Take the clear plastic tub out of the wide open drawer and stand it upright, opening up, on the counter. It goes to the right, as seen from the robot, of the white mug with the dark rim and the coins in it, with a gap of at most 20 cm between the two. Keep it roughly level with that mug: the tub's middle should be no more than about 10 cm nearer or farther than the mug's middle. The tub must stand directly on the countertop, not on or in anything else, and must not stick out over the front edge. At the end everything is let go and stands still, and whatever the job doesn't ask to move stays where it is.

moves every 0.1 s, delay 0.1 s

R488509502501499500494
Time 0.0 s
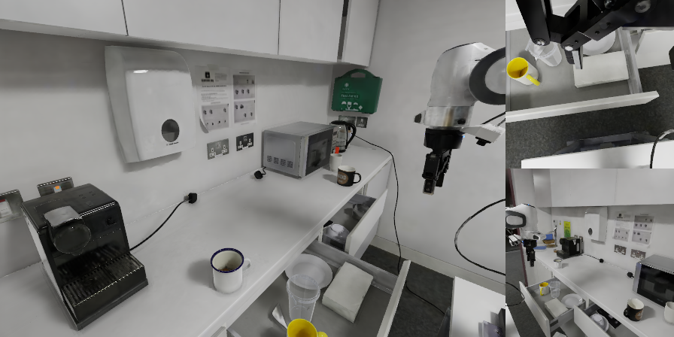C521 R620566388500599489425493434088e700505307

R477519503501498501494
R477518503501498501495
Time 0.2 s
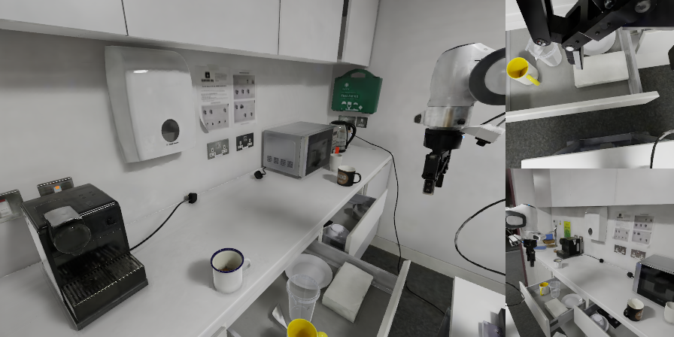C521 R619567388500599489425493434084e700505308

R470523503500499501495
R465525504500499501495
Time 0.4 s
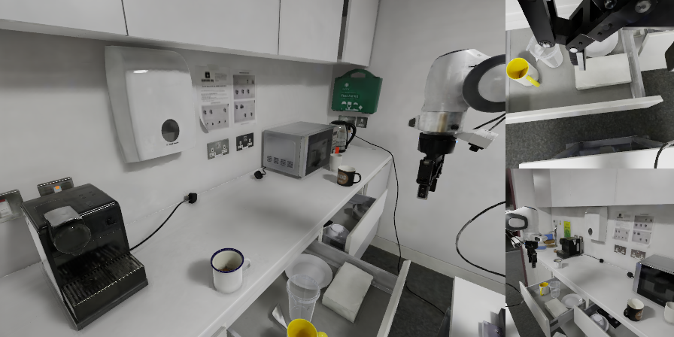C521 R616570389500599490426493433081e699504309

R459529505
R467523504
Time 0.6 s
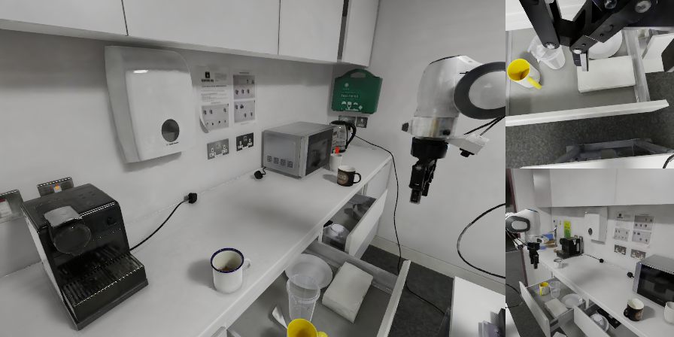C521 R612573389500600490427493432076e697503311

R466524504500500501494
R464525505501500501494
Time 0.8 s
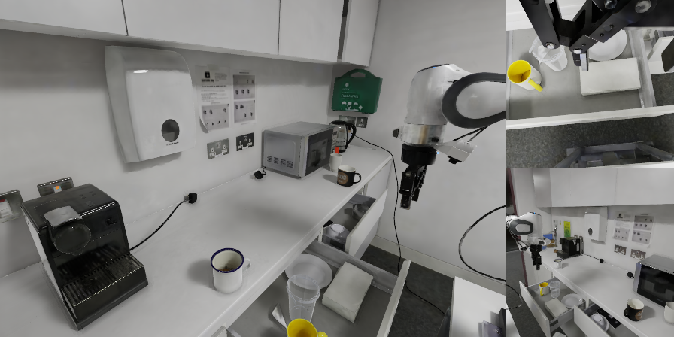C521 R608577390500600491428494431076e694501314

R460527505
R467522503
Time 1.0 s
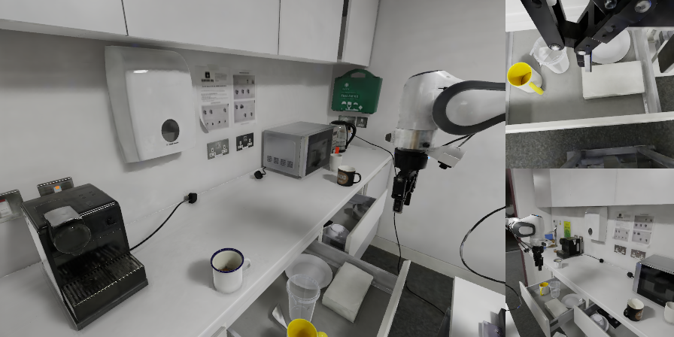C521 R603581391500600491429494430070e691499317

R465524503500500501495
R463525504500500502495
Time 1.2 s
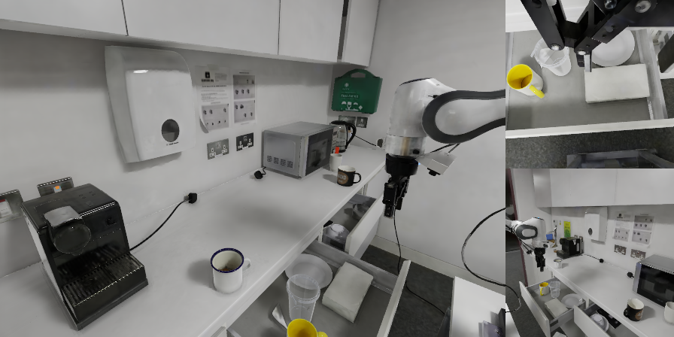C521 R599584391500600492429495430070e689498319

R458527505
R466521504
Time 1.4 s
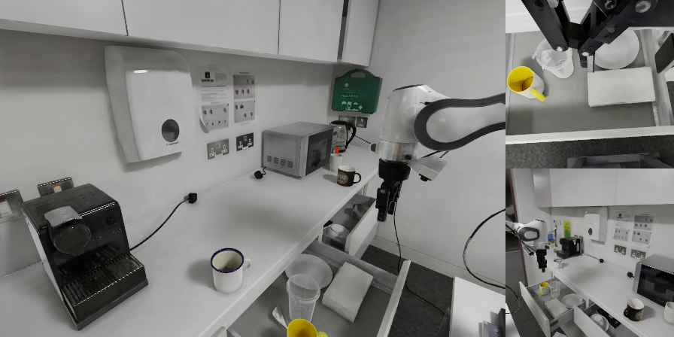C521 R594588392500600493430494429065e685497322

R464522504500500501494
R461523506500500501494
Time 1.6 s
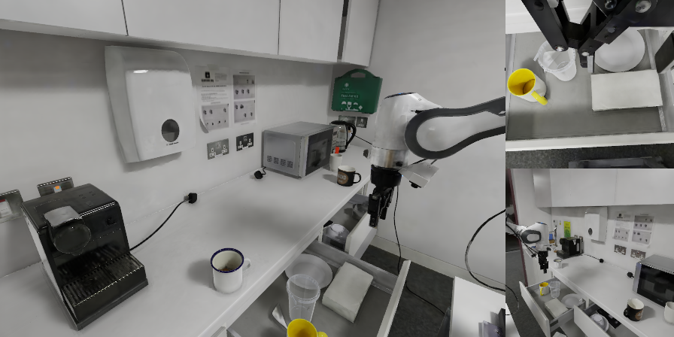C521 R590592392499600493430494429065e681496325

R456525506500500502500
R463520505
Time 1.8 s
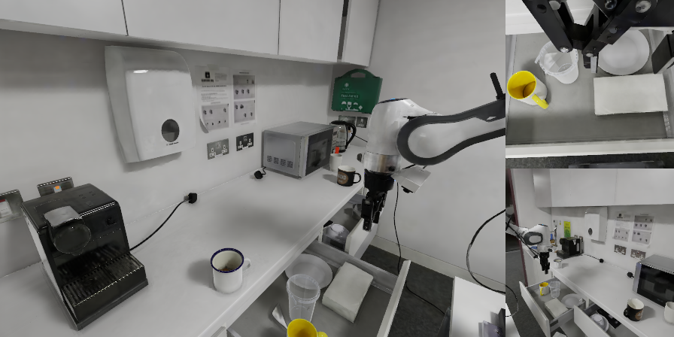C521 R586596393499600494431495428059e678495327

R462523505500500501495
R460524506500500501495
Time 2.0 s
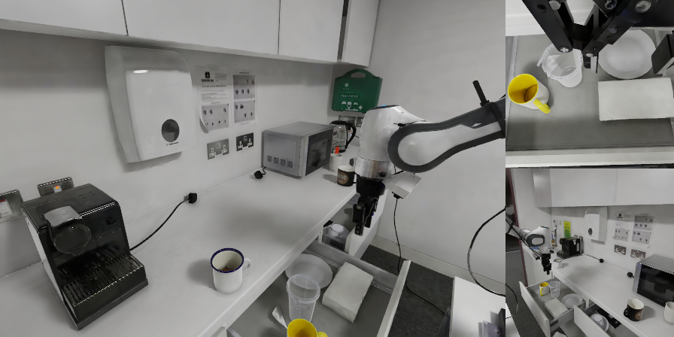C521 R581600394499600494432495427059e673495331

R456527506
R463522505
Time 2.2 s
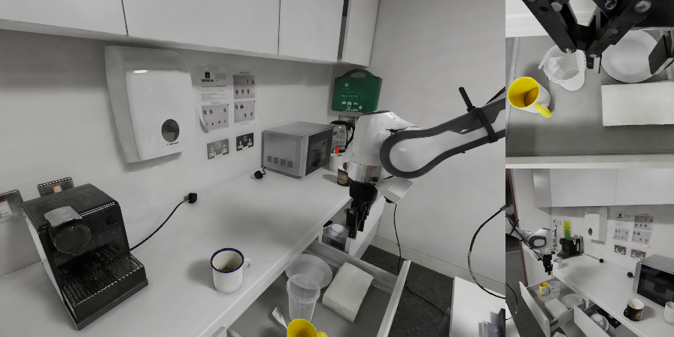C521 R578602394499600494432495427054e670495333

R463525506500500501494
R462527507501500501494
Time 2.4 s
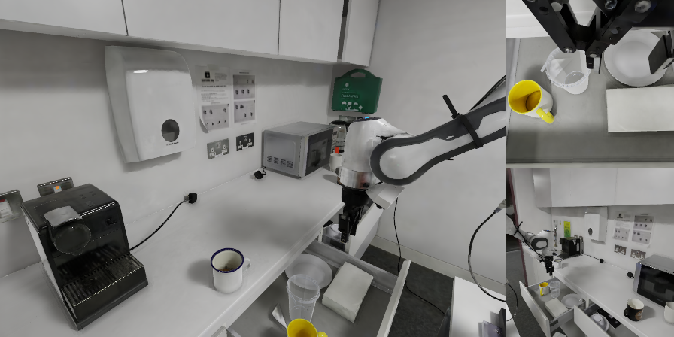C521 R572607394499600494433495426053e665495337

R459531507501500502495
R467525506
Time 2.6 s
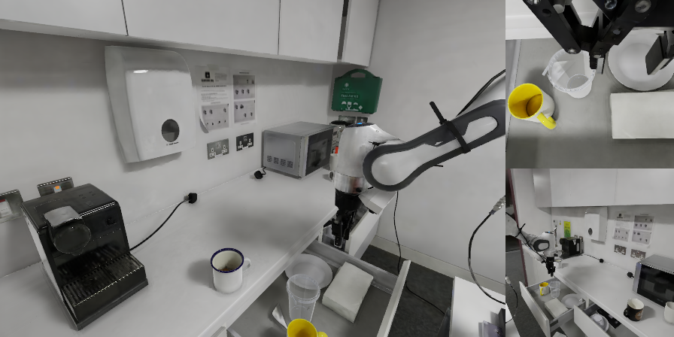C521 R569610395498600494433495426048e661496339

R468528507501500501495
R468531508501500501495
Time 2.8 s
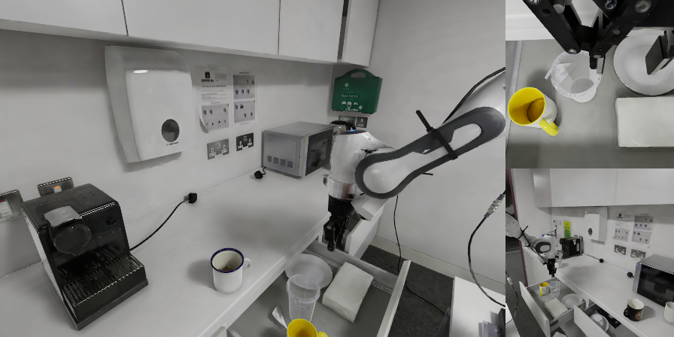C521 R563615395497600495434494425048e656497343

R467533508502499501495
R472528507
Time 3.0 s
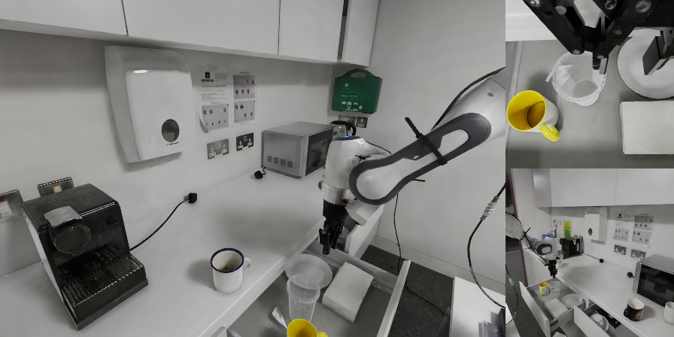C521 R561618396497600495434494425043e653498345

R477527506
R481524506
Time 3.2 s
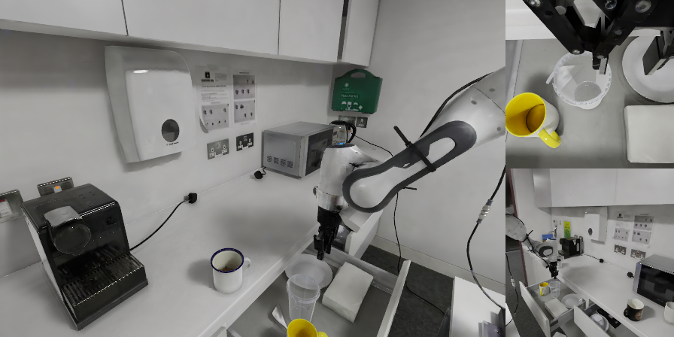C521 R557624396496600495435494424043e648499348

R484521506
R485519506
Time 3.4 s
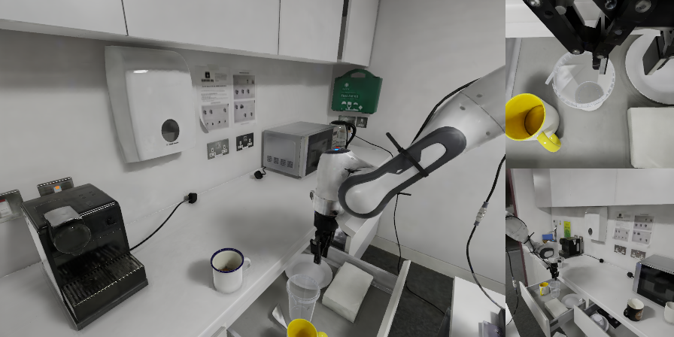C521 R555628396496600495435494424043e645501350

R487515505
R489513505
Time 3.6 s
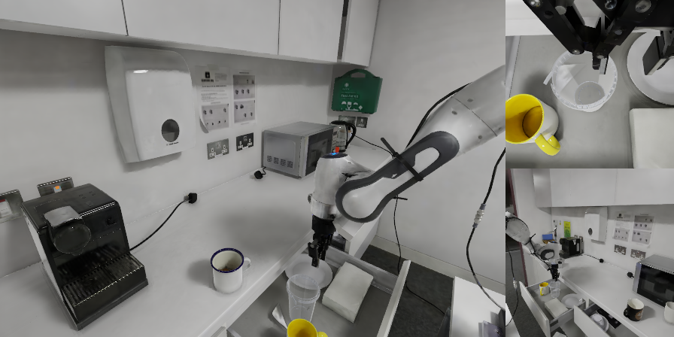C521 R554630397497600495435494424043e643502351

R490511504
R491510504
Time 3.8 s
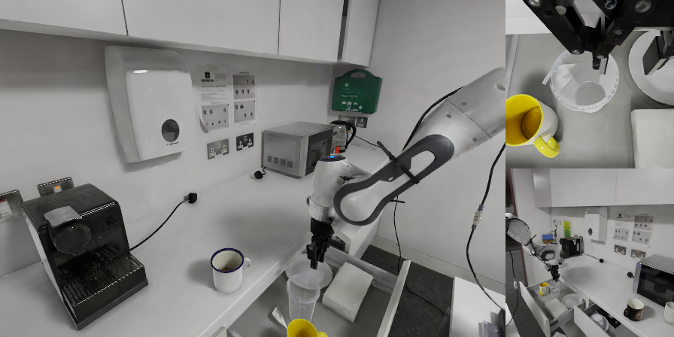C521 R553633397497600495435494424043e641503352

R492509504
R492509504
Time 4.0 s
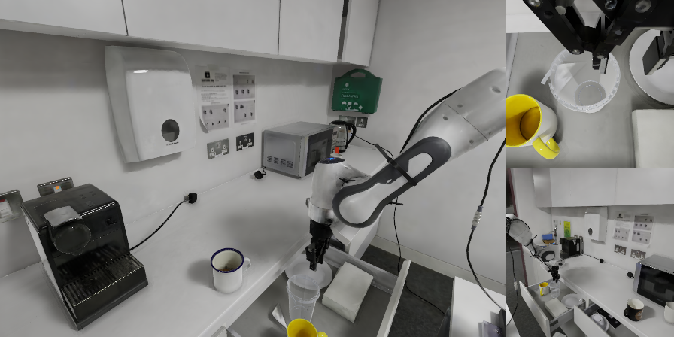C521 R553634397497600495435494424043e641503353

R493507503
R493505503
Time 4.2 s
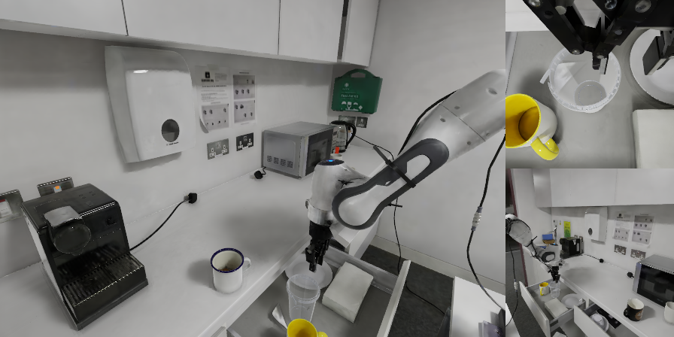C521 R552636397497600495435494424043e640504353

R494502503
R494501503
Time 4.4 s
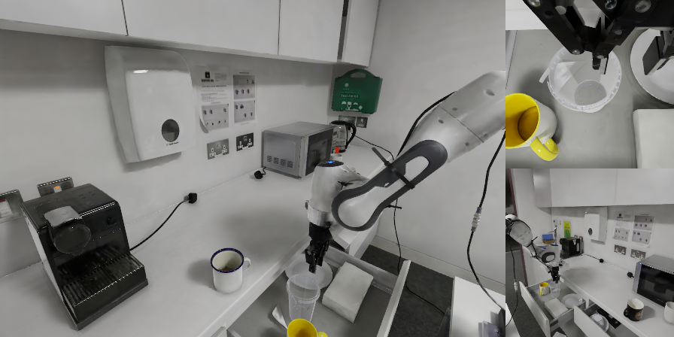C521 R552637397497600495435494424043e639504354

R494500504
R494500504
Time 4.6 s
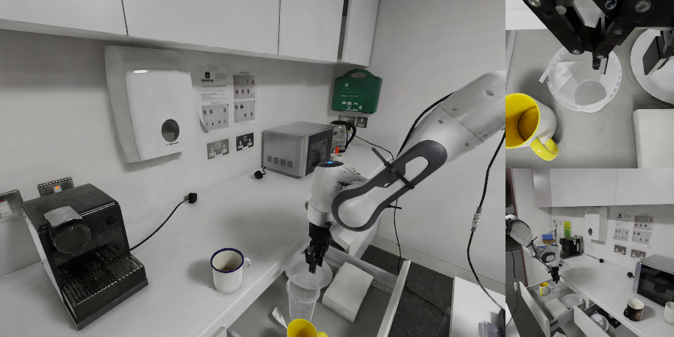C521 R552637397497600495435494424043e639504354

R495500503
R496501501
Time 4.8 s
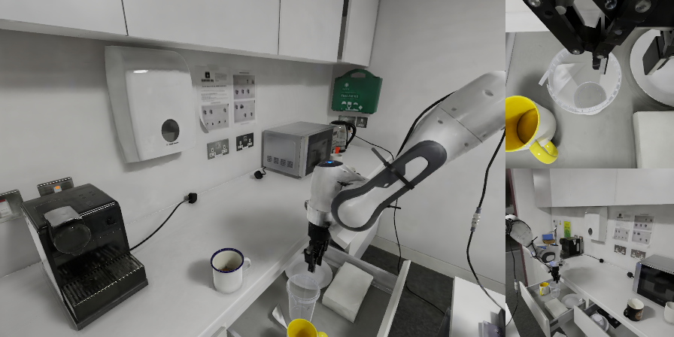C521 R551636398496600496435494424043e639504354

R498501501
hold
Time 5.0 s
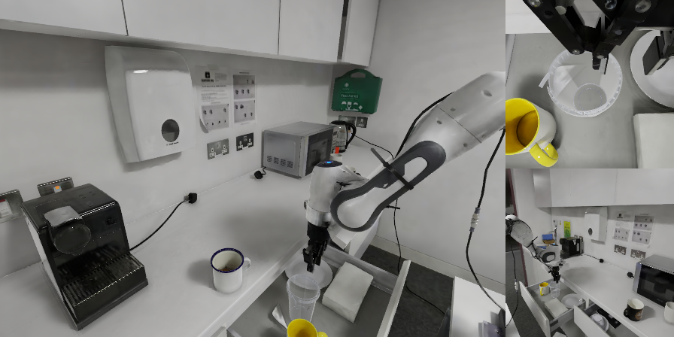C521 R551637398496600496435495425043e639504354

hold
hold
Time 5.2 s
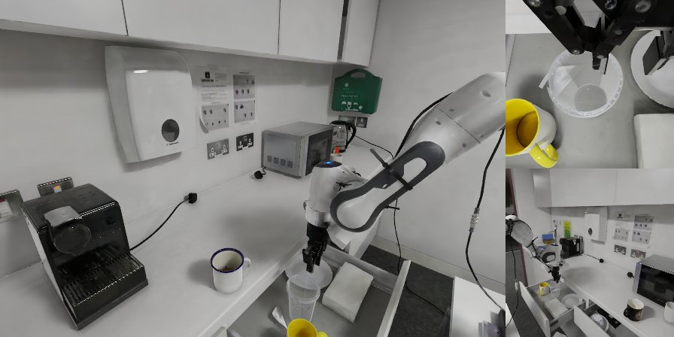C521 R551637398496600496434495425043e638504354

hold
R500508501
R500516502
R499526502
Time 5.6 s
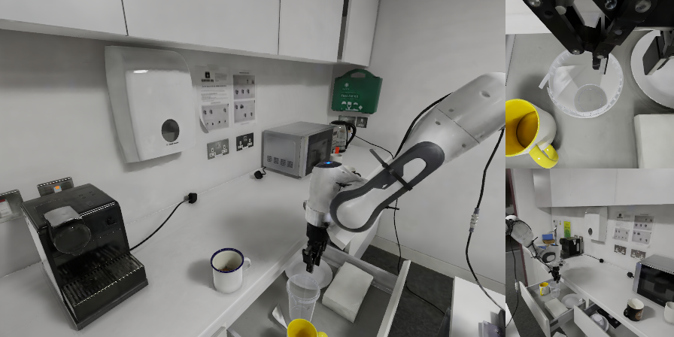C521 R550637398496600496434495425043e638505354

R500530502
R500530502
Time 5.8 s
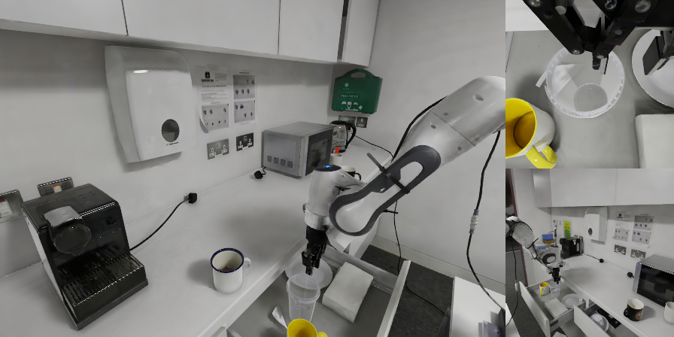C521 R550641398496600496435495425043e636506356

R500521502
R500516502
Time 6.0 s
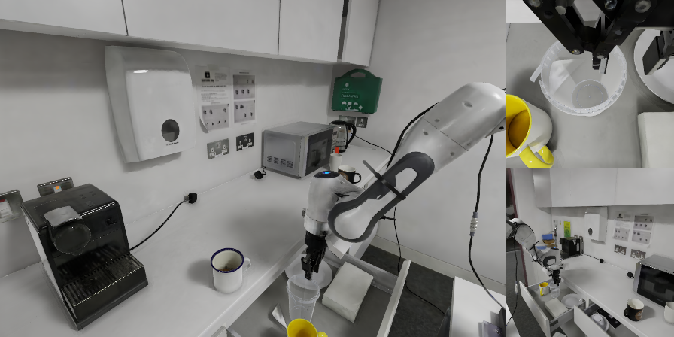C521 R550645398496600496435494425043e634508358

R500512503
R500511503
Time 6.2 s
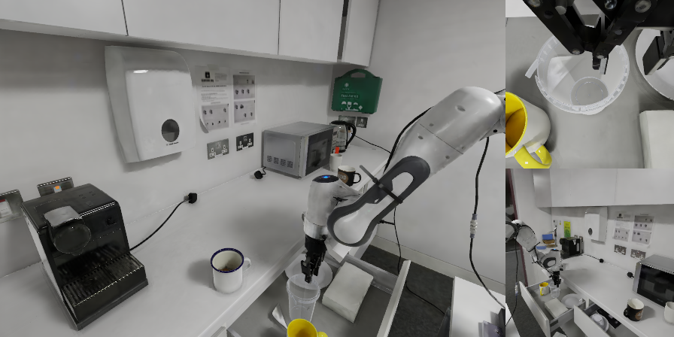C521 R550648398496600496435494425043e633509359

R500510503
R500509502
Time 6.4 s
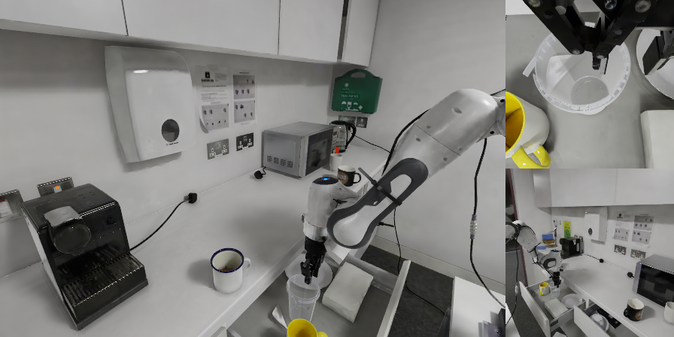C521 R550650398496600496435494425043e632509359

R500509502
R501509502
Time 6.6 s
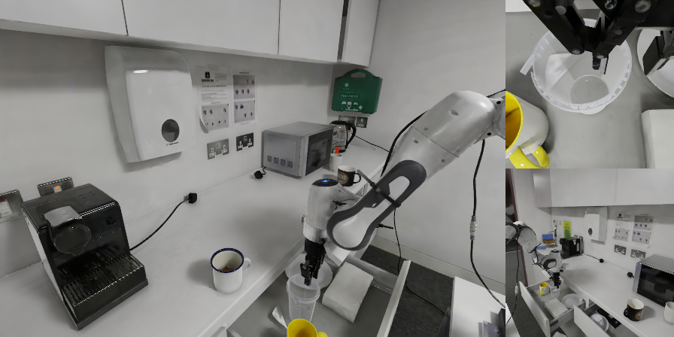C521 R550651398496600496435494425043e631510360

R501509502
R501507502
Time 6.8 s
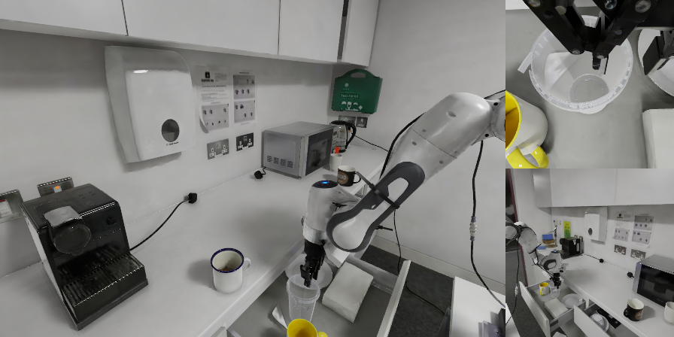C521 R550652398496600496435494425043e631511360

R501504503
R501502503
